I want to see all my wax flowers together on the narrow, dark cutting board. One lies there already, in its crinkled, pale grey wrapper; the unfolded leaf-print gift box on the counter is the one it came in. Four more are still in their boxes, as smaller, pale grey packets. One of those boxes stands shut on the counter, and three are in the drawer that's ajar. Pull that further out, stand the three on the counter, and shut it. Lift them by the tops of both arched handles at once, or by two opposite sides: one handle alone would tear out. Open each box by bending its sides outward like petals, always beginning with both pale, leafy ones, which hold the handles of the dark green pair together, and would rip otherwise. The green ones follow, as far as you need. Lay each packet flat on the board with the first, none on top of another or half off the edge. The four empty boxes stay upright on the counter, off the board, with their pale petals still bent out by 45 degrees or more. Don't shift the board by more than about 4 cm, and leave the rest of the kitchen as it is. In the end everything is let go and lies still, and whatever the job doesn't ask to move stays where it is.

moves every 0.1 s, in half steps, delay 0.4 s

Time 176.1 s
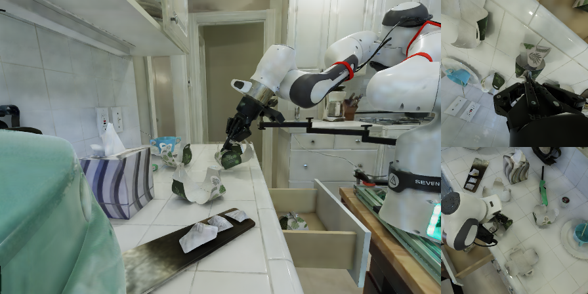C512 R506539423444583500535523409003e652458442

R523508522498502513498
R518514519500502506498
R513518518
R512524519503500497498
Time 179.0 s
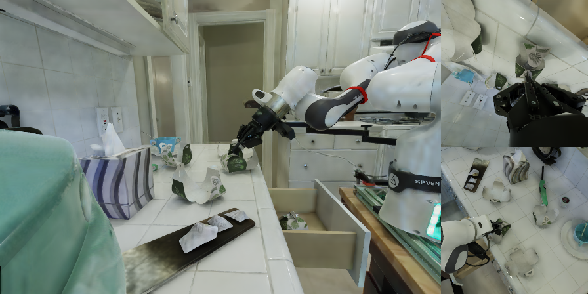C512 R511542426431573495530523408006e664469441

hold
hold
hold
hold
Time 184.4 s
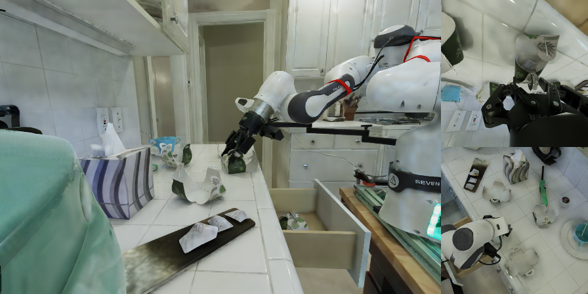C512 R504549424441578479533500406061e652469447

R486502497522502444490
R489504500523502443490
R491504502525502442490
R494506505525502442490
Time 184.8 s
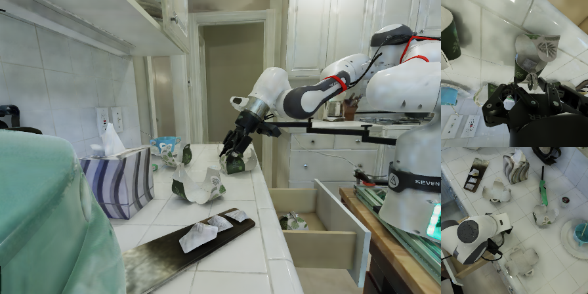C512 R501549423454587482534498406061e643465448

R497506508525502442490
R500506508525502442490
R500506508523502443490
R500508511523502443490
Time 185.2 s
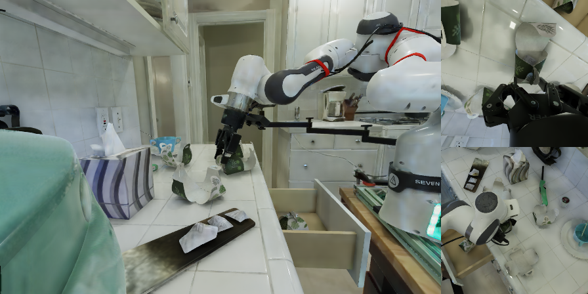C512 R498551421478597490534498406061e626457447

R501510510522502444490
R502510511522502444490
R505508512519502444490
R508502512514504457490
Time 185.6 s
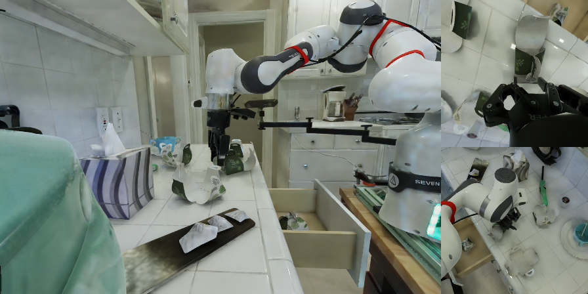C512 R496552420500600499534499406061e609452443

R510502510513504458490
R514504509513504455490
R517504506510504461490
R516504499507502463490
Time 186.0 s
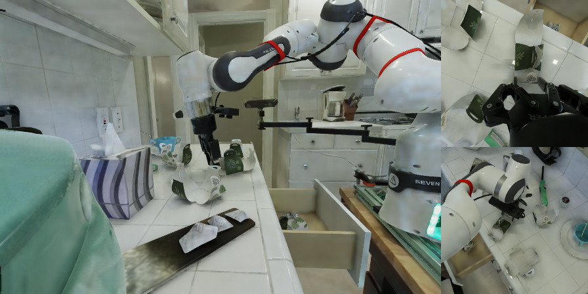C512 R494554420523597510534501406061e591452437

R517506495503502465490
R520508495498502469490
R520510495497502473490
R521508494494502479490
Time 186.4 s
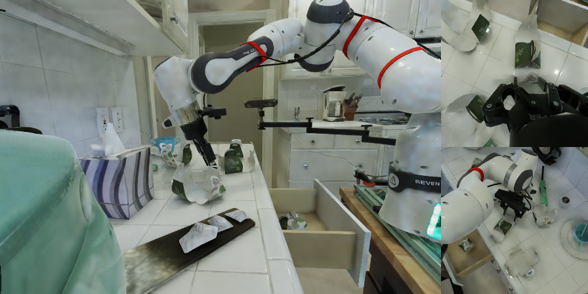C512 R493555422539590519534505406061e578454430

R521508494492502483490
R523506495492500486490
R524506494491500487490
R526504493491500487490
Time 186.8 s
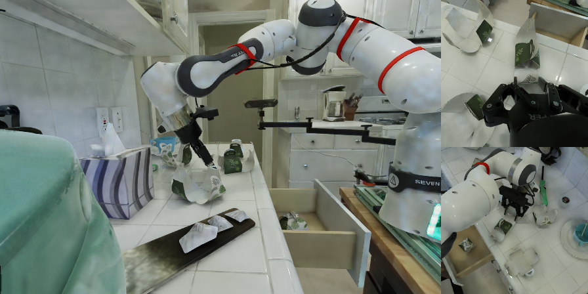C512 R492555422546586521533506406061e573456428

R521504494493500490490
R514504495496500493490
R507502496
R503500497
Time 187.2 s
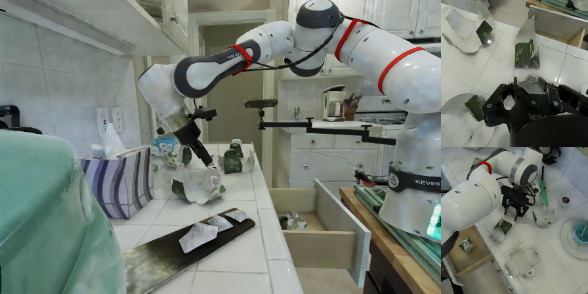C512 R494556422549585519532502405061e571458427

hold
hold
hold
hold
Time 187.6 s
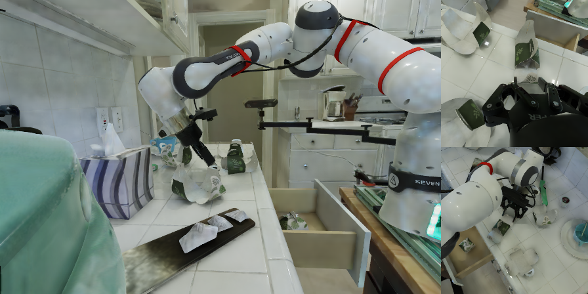C512 R495556421551584518533500405061e571458427

R500500500500500500518
R499500501500500500518
R493462498495500515517
R486424497490500531508
R487392495484498545500
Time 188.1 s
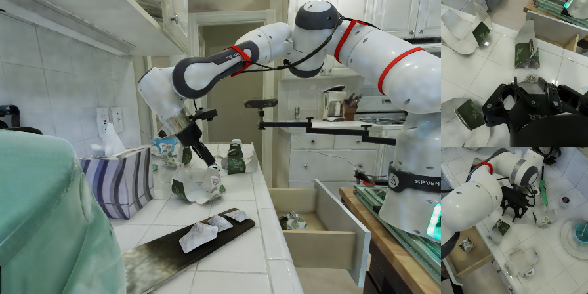C512 R495556421551584518533500405066e571458427

R500374500484498553500
R520404504494480538500
R535444503506464519500
R541482495515452505500
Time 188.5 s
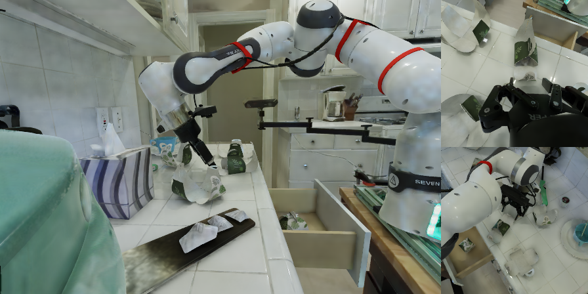C512 R491550419543589512532498405078e576455429

R536498489520446501500
R531500496523442501500
R534494504521440502500
R534492510521440502500
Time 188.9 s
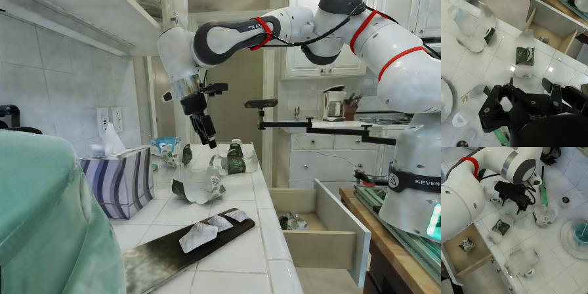C512 R494537420530595511542498409078e588447432

R536490513521440502500
R535490511521440502500
R534490510521440502500
R532490508523440501495
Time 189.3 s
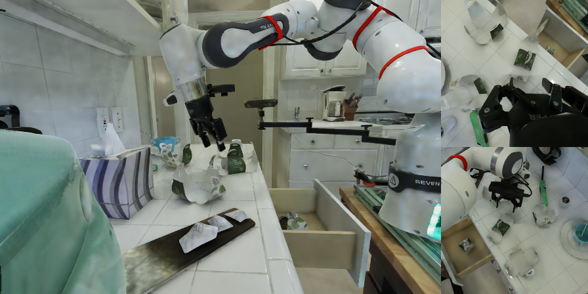C512 R497538417527593525566501424078e590444430

R531490507523440501495
R532490506521440502500
R531490504521440502500
R530490505521440502500
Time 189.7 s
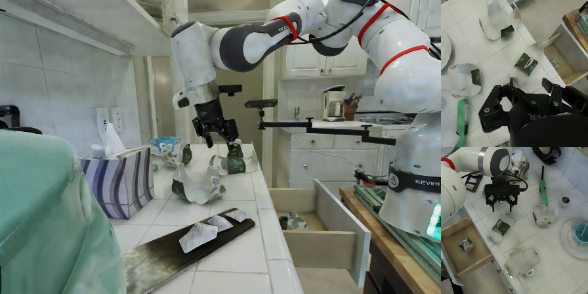C512 R502539416521590538584503446077e595441430

R528490504520438501500
R528490501520438501500
R527490500518438502500
R518490499515456505500
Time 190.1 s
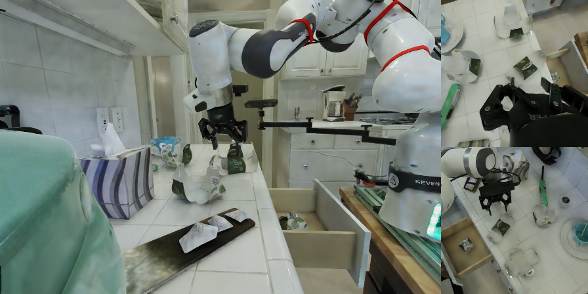C512 R507539416510586549597504475073e602438430

R514492498513460505500
R510490496513460505500
R509488495511460506500
R510488493511460506500
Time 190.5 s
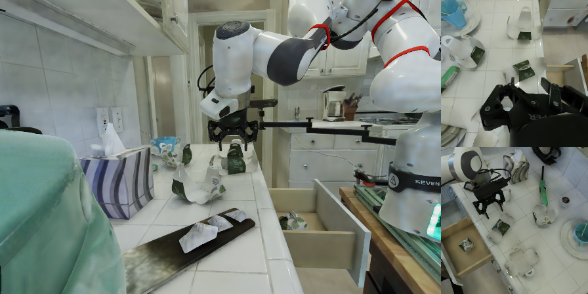C512 R511539415500583555600502498073e608436431

R510490493510458505500
R512490492508458506500
R506488492505468506500
R502488493502478509500
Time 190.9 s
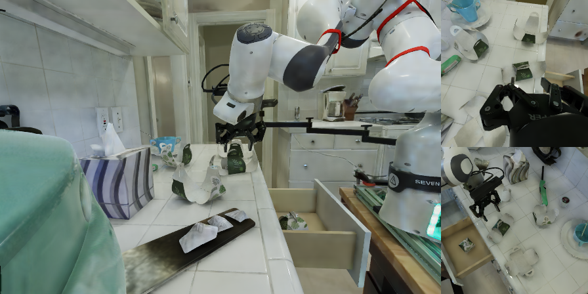C512 R514539415492580559599499515073e614436431

R495486494501486510500
R492484494501490510500
R490484495501492510500
R490484495501492510500
